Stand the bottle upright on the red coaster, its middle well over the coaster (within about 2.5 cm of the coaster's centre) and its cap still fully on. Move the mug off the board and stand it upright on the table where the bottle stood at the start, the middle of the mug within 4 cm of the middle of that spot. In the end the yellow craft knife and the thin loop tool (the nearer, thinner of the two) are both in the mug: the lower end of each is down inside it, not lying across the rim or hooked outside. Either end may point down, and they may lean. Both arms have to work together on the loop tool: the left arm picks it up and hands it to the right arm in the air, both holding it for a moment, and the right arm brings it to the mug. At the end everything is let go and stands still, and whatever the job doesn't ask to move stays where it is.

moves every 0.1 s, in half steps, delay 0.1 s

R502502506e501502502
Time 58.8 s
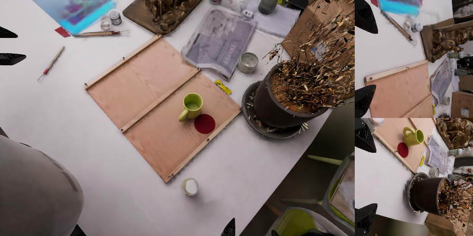C570 R550637232524557579596497473092e455621166 L372639365568560542551502414092e334620258

R504510524504500502500e507506507
R507522551507500503500e513512515
R506534579509500506500e519518523
R501540604510498508500e526522531
R496544624510496508500e531524537
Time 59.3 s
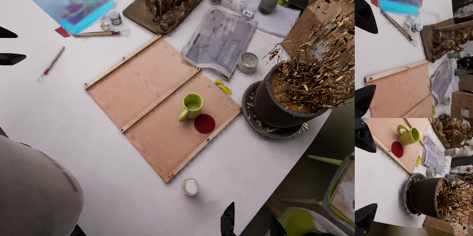C570 R552642243523554581596501472092e458623170 L372639365568560542551502414092e334620258

R486550641508494509500e534524542
R474552655507492510500e535524546
R458552661505492507500e534522549
R445550663502490506500e531520549
R429550657498488504500e533518550
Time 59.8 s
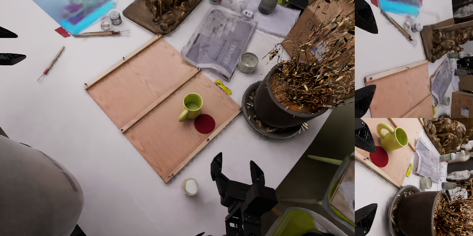C570 R545657284516551585597509476092e466629182 L372639365568560542551502414092e334620258

R423544649496486501500e533514550
R413542634494486499500e530512547
R413538617492486496500e527508542
R415536598491486494500e525506539
R426530579493488493500e521504534
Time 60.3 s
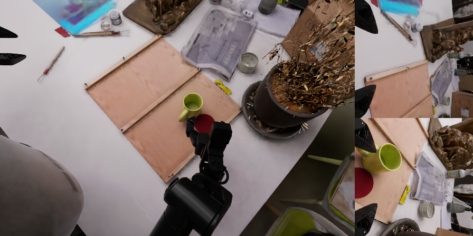C570 R526667316510555583599504485092e473632193 L372639365568560542551502414092e334620258

R436526559493490493500e517502527
R453520540494492495500e512502521
R472512522495496496500e509500513
R490506507e503500505
hold
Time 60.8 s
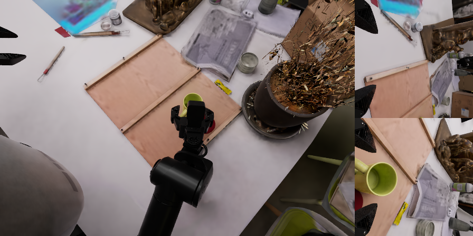C570 R516671325508559580600500490092e476633198 L372639365568560542551502414092e334620258

hold
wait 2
R502506510
R508510521
R509510523
R506516520e526496506
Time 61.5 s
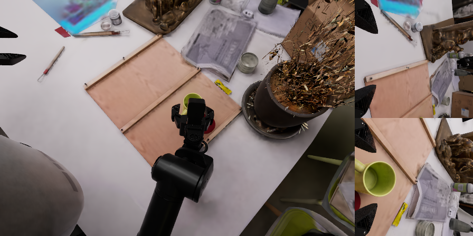C570 R517672327508559580600500490092e477633200 L372639365568560542551502414092e334620258

R504522519e528494502
R505528514
R500522514
R502524513
R501524516e519496506
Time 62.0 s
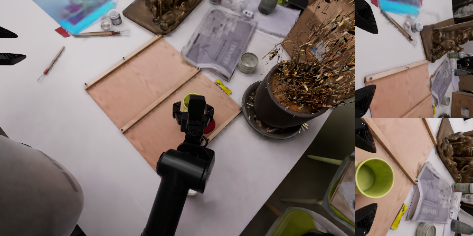C570 R518677331508559581600500490092e481632202 L372639365568560542551502414092e334620258

R503524515e525494504
R504518509
R501510504500500500468
R500504500500500500468
R502502499500500500473
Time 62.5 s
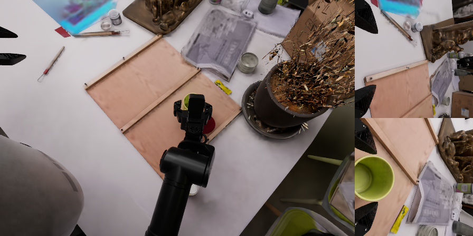C570 R518681334508559581600500490078e484632203 L372639365568560542551502414092e334620258

R502502499500500500483
R502502499500500500483
R502502499500500500483
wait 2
R494486492
R487468485
R475458478
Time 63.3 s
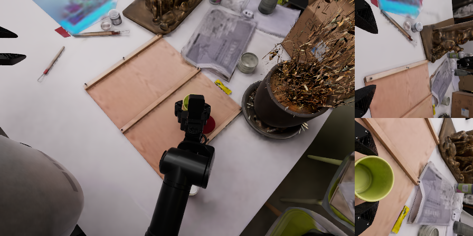C570 R517681332508560580600500491078e484632202 L372639365568560542551502414092e334620258

R470450477e498496462
R480470485e503496473
R493484497
R498490504
R499488506
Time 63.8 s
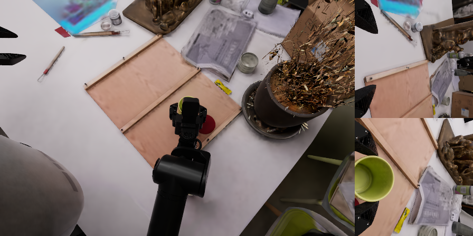C570 R513675328508560580600500490078e483631197 L372639365568560542551502414092e334620258

R499488506
R499488506
R501492504
R501494504
R500496503
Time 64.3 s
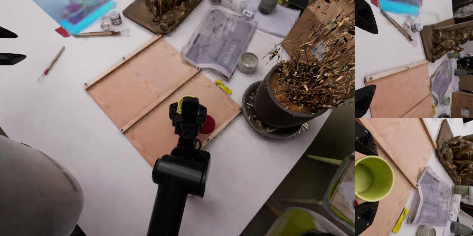C570 R513674328508559580600500490078e483631197 L372639365568560542551502414092e334620258

hold
hold
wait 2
R458506493500496500490e484502487
R381514476500490500490e453502460
R352516469500488503490e444500451
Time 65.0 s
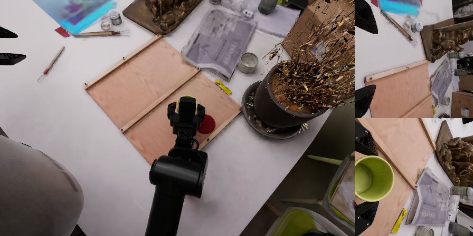C570 R505674327507558581600498493078e481631195 L372639365568560542551502414092e334620258

R406512480498492504490e466500472
R481502494
R506500498
R502502499
hold
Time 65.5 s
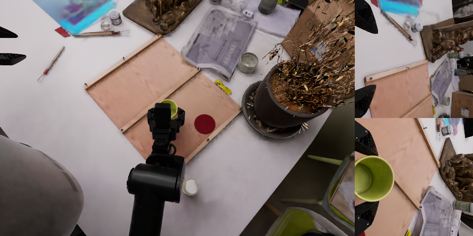C570 R493676325503559581600500496078e475632191 L372639365568560542551502414092e334620258

R502514499
R502526499
R499524496
R497524495
R499524498e514496495
R498522497498500501515e514496495
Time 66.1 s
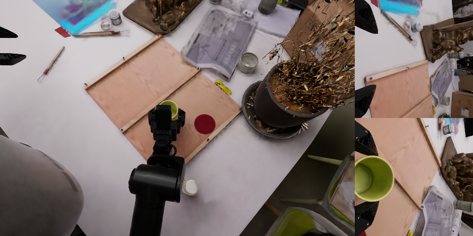C570 R493679325504558581600500496078e475631190 L372639365568560542551502414092e334620258

R500512497500498500515
R499506498500500500513
R499514491496500501506
R497512492
R497510495
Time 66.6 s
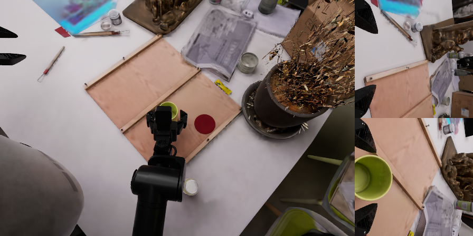C570 R493681325503558581600500496092e477631190 L372639365568560542551502414092e334620258

R498506497
R499506496
R499488488
R499470481
R501446477
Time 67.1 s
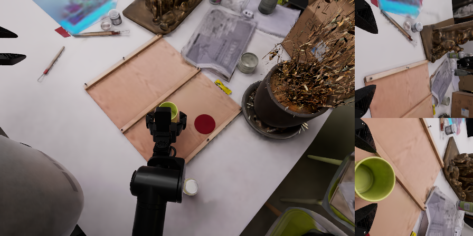C570 R493680323503559581600500496092e477631189 L372639365568560542551502414092e334620258

R501438470
R512448496
R524462524
R539454549
R547448560
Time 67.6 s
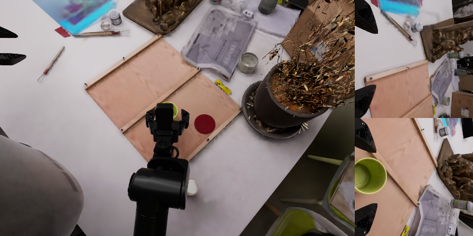C570 R495669322503559580600500497092e480630190 L372639365568560542551502414092e334620258

R546448558
R540456550
R522476528e528496529
R510488510e517496507
R504500499
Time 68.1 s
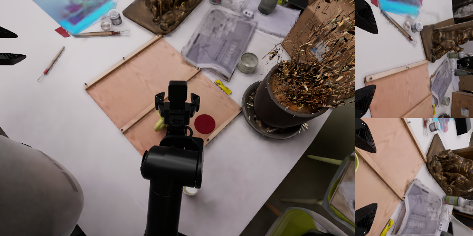C570 R503659333503558581600500496092e487631203 L372639365568560542551502414092e334620258

hold
hold
R507504503e501500502
R515510511500504500500e501500509
R529516524500510500500e501500519
R541524535502512499500e502500530
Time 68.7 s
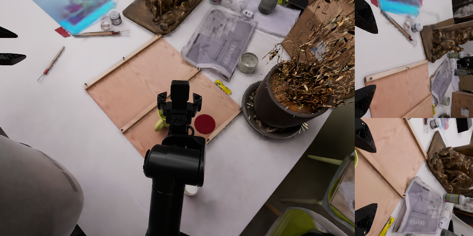C570 R506661334505559581600500494092e487631204 L372639365568560542551502414092e334620258

R552530544502516499500e505500538
R562540547500520500500e506498547
R567542554500520500500e504496555
R573548552498522501500e505494560
R574548551498524501500e506490564
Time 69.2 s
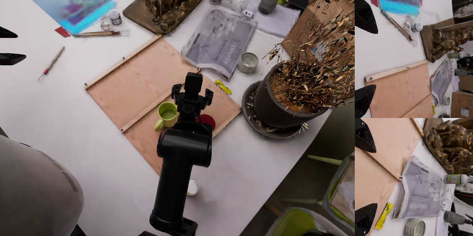C570 R521670346519558579597499478092e488630215 L372639365568560542551502414092e334620258

R572550547497526500500e506488564
R569550542497526500500e506484564
R562548537497526500500e504482565
R559546529496526498500e503478564
R550544523495524496500e503476561
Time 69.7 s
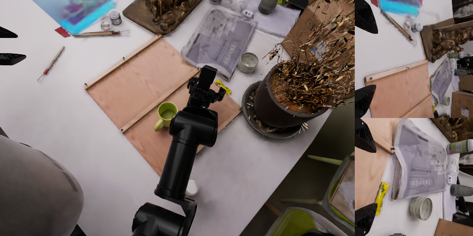C570 R541684357540559570588497453092e490626232 L372639365568560542551502414092e334620258

R547538516493522497500e504474558
R541534510493520497500e502474555
R536526506495520496500e501476548
R526522502496516498500e500478539
R520516501496512498500e500482532
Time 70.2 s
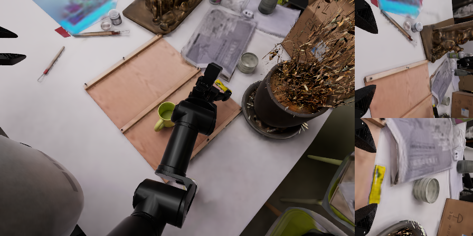C570 R551692359554561559578492438092e490621244 L372639365568560542551502414092e334620258

R516510499496510498500e500486524
R507504500e500492514
Re499496506
hold
hold
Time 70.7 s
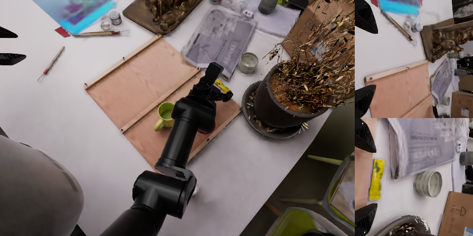C570 R554693358557561555575490434092e490618248 L372639365568560542551502414092e334620258

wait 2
R500504503
R502506503
R501506504
R501506504
R501506504500498500500e518490505
R501506504e519488503
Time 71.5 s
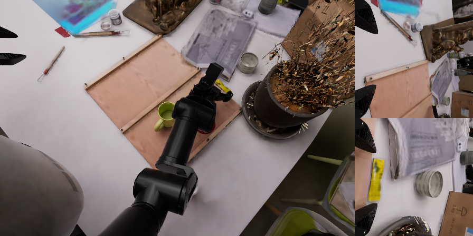C570 R554695359556561556575491434092e491617250 L372639365568560542551502414092e334620258

R508504501
R503506500
R498508501
R500506503500498500500
R500506503
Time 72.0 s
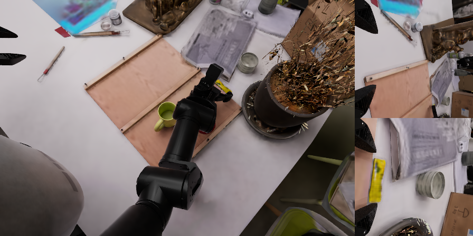C570 R554697360556561556575491435092e493615252 L372639365568560542551502414092e334620258

R501506502
R498508501e509490506
R498508501e510490508
R506506498
R503506498
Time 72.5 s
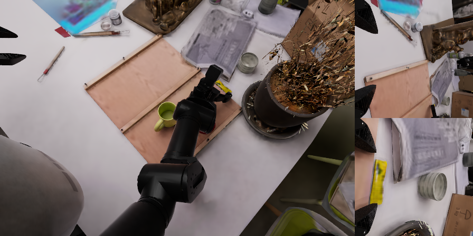C570 R555699360556561556575490435092e493612254 L372639365568560542551502414092e334620258

R498506501
R497508502
R497510500
R498512497
R498514494
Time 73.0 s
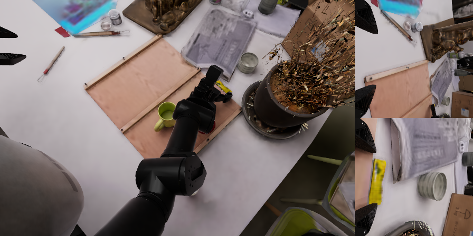C570 R555699361556560557575491435092e493611256 L372639365568560542551502414092e334620258

R500500500500500500500
hold
hold
hold
hold
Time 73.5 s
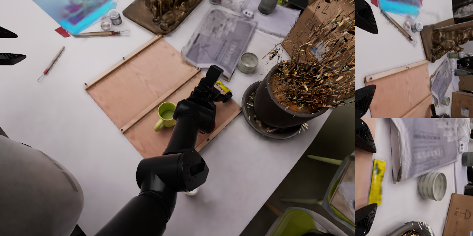C570 R555699361556560557575492435093e493610256 L372639365568560542551502414092e334620258

R491496497498496497484
R479490495494492495484
R473486497494490495486
R480490499496492498494
R485492506498492497484
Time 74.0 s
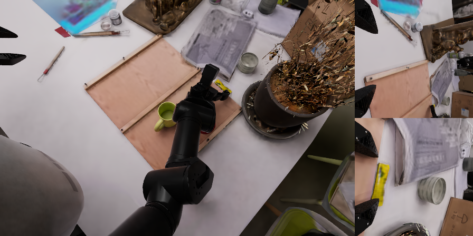C570 R551697360555561557578487439077e497613251 L372639365568560542551502414092e334620258

R487494509497490495486
R498498514498494497489
R514500517502498499495
R520502518
R522504514
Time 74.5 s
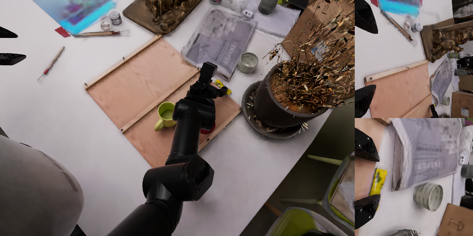C570 R552697363554560559580485443063e496612253 L372639365568560542551502414092e334620258

R517502503
R514500493
R514500488
R511500488
R511500488
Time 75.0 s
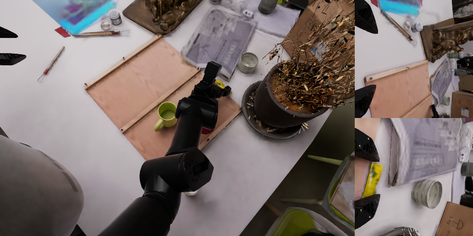C570 R555697362554560559580484443062e496609256 L372639365568560542551502414092e334620258

R511500488e523500484
R511500488e524498486
R514498488
R509498492
R498498497
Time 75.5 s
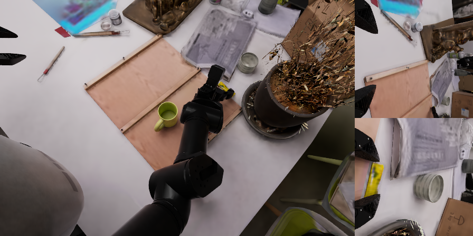C570 R558697359554560559580484442062e500610252 L372639365568560542551502414092e334620258

R490496500
R487496502
R495498496500502500516
R499500491501504502516
R500500490502506503512
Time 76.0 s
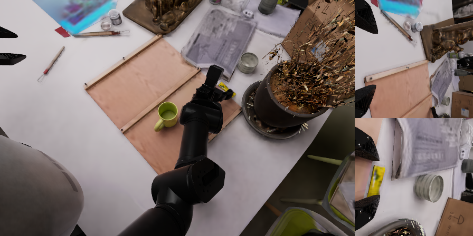C570 R556697358555560558580485441073e501611249 L372639365568560542551502414092e334620258

R501500492502506503505
R499500496
R503502498501504502515
R506504498502504503515
R507504500502504503512
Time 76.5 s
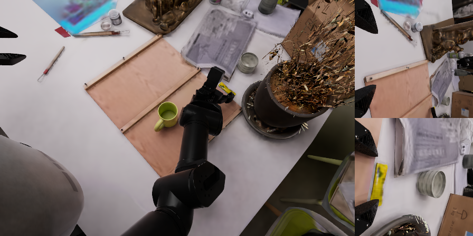C570 R557698357555561557577487438087e502612248 L372639365568560542551502414092e334620258

R507502500501504502505
R507502503501504502500
R507500503
R508502501504502502500
R508502501
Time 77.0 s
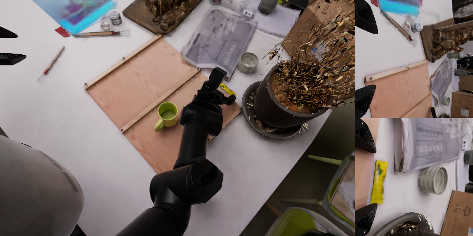C570 R558698357556561556576489436092e500612250 L372639365568560542551502414092e334620258

R504502499
hold
hold
hold
R500496503
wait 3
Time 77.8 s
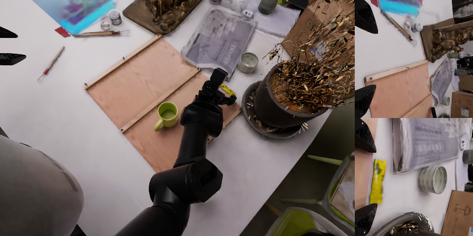C570 R559699357556561557576490436092e500611251 L372639365568560542551502414092e334620258

hold
R507502503
R513502505500498500500
R515502507500496500500
R515502507500496500500
R508502504
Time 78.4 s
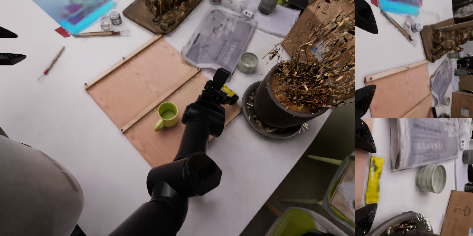C570 R561699358555561558577491437092e499609254 L372639365568560542551502414092e334620258

R507500500
R509502496
R506502498
R505502497
R503500498
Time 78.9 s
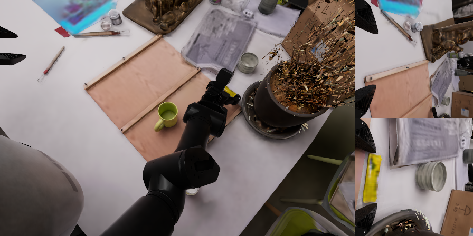C570 R563699357554561558577490437092e497608257 L372639365568560542551502414092e334620258

R502500496
R501504494502500503500e511504488
R501506494
R504504495501500502500
R504502495502502503500
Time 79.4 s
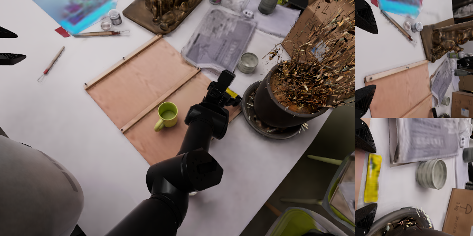C570 R564700357553561558577493437092e499608255 L372639365568560542551502414092e334620258

R505504494503502505500
R503508493503502505500
R501508494
R503508491503504505500
R505508489505504507500
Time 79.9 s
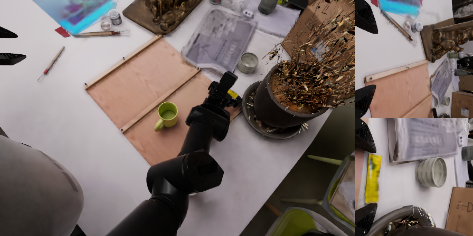C570 R564700356552561560576498435092e499608255 L372639365568560542551502414092e334620258

R508508490503502505500
R507504493
R508502497
R506500498
R507500495
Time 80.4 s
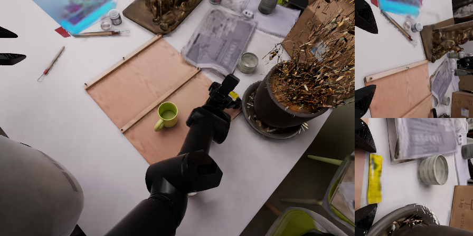C570 R564701356551561560576501435093e498608255 L372639365568560542551502414092e334620258

R507500495
R507500495
R507500495
R505500497
R505500497
R505500497
R505500497
R505500497500502500482
R504500495500502500482
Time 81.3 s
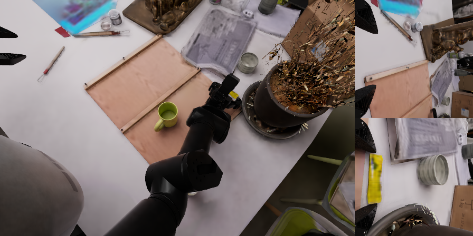C570 R565701356551561560576501435091e499609254 L372639365568560542551502414092e334620258

R502496496500500500485
R502492496500500500486
R498476494498500501486
R494462495497500502490
R473448485493500507490
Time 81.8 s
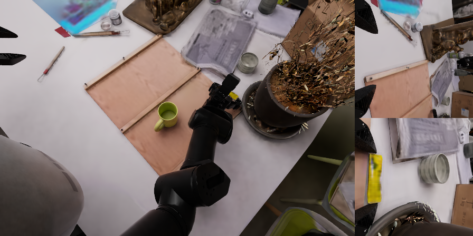C570 R564698353551564558575500434090e505610246 L372639365568560542551502414092e334620258

R446448472486500515490
R436452481488496518490
R442458490491496516490
R467478494496498508490
R482492505
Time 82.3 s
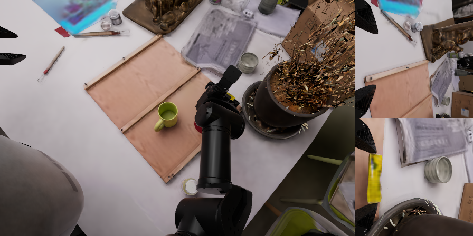C570 R556689346544574550574501433090e514610235 L372639365568560542551502414092e334620258

R486502505
R489500505
R489500505
R487500506
R489500505
R491500504
R496502501
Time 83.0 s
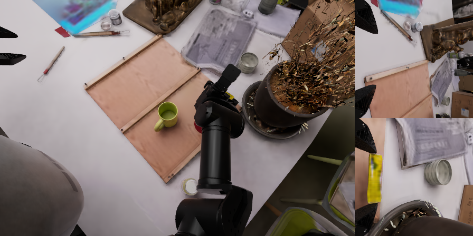C570 R554688347544575550575501434090e514610235 L372639365568560542551502414092e334620258

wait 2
R489506495498498501490
R480510489497498502490
R479514483495500503490
R491512487
R491510487497500502490
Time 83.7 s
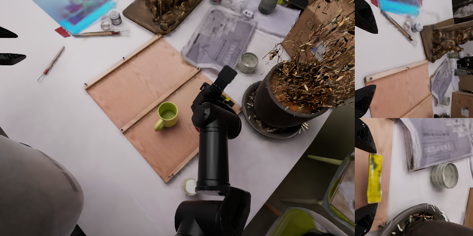C570 R550690345541577549575502434090e514611234 L372639365568560542551502414092e334620258

R487512485497502502490
R481514484495502503490
R480514485
R481512487498500504490
R480514482496500505490
